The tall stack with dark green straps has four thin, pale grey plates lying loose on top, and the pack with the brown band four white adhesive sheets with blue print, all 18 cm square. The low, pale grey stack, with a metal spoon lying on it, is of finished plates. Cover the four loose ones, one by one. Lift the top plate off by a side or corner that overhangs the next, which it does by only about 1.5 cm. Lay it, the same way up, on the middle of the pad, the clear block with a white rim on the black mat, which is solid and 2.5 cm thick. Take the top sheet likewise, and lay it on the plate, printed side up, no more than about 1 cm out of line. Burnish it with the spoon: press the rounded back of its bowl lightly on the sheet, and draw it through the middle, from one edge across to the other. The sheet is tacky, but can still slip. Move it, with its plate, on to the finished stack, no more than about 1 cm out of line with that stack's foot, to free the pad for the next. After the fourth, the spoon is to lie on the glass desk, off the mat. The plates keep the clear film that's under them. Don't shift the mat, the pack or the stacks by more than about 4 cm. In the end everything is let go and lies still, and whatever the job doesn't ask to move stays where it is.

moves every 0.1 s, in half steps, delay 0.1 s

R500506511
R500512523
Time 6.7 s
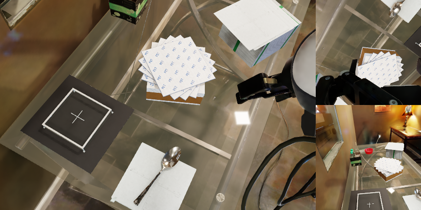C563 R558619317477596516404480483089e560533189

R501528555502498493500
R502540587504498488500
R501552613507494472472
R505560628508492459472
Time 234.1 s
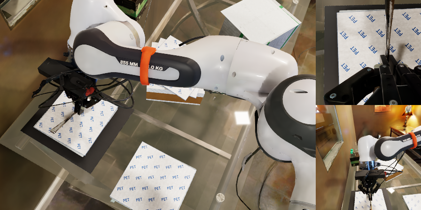C563 R453684337478589461413500550008e565601296

R490492508
R490492508
R489492506
R489492504
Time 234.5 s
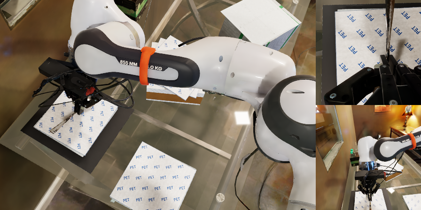C563 R453684338477589461413500550008e564602296

R489492504
R489492504
R491492503
R494492502
R501494502
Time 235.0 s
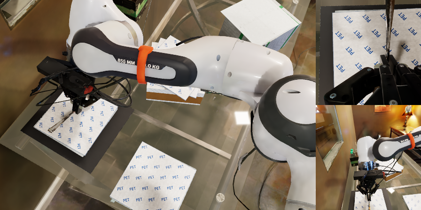C563 R451684338476589460413499550008e563602296

R505496502
R507496502
R505498502
R504498500
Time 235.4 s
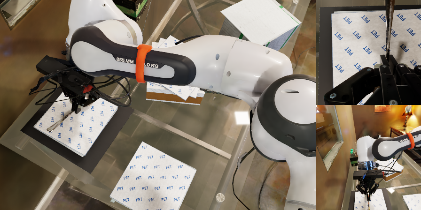C563 R451683339476589460413500550008e562602296

hold
hold
R499502496
R498502494
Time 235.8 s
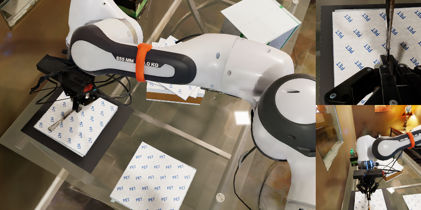C563 R452683339477589461413500550008e562601296

R499500496
hold
hold
hold
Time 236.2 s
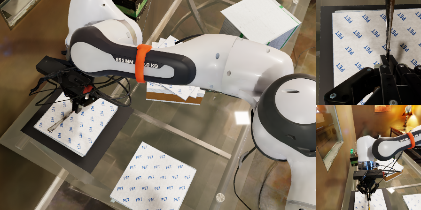C563 R451683339477589461413500550008e562601296

hold
hold
R502502499
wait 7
R500526500
R500530500
R498530501
R498524501
R497524497
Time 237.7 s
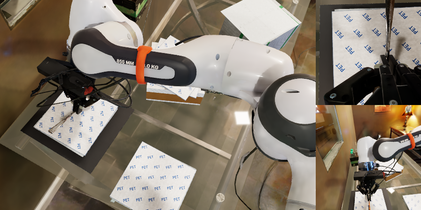C563 R452685339477589461413500550008e563601296

R493522494
R489522483
R484520474
R476520460
R473520450
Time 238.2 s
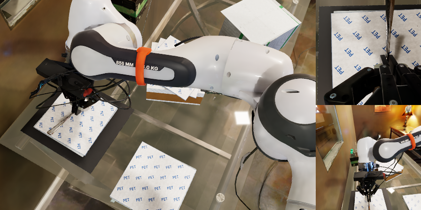C563 R450685337476589461413499550008e563601296

R470520441e494496500
R469518439e494494500
R470516436
R470510436
